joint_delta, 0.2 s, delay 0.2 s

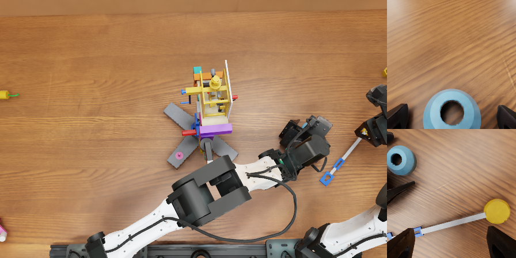R joints -40 107 80 -63 -19 -65, 305 -430 108, 24 23 -94, 47 -88 -9, 66. L joints -65 148 100 15 -23 -14, 331 -309 15, 68 -54 -50, -62 -79 0, 78. Camera 21 36 913, 34 -1 -94, -2 -100 0

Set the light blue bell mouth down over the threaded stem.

R500500500500500500501 L500500500498501500496
